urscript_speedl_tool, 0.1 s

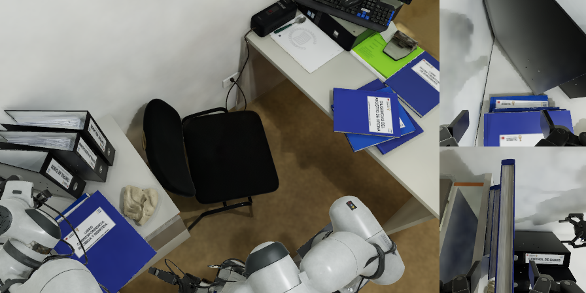R -241 1327 72, -93 0 36, 0 -100 -1, 64. L -599 1105 249, -28 91 30, 73 1 68, 89. Camera 1358, 0 92 39, 100 0 0

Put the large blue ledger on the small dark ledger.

speedl(in_tool([-0.024, -0.001, 0.075, -0.01, 0.13, 0.00]), a=5) # right
rq_move(72) # right
speedl(in_tool([0.000, 0.005, 0.000, 0.00, 0.00, 0.00]), a=5) # left
rq_move(1) # left
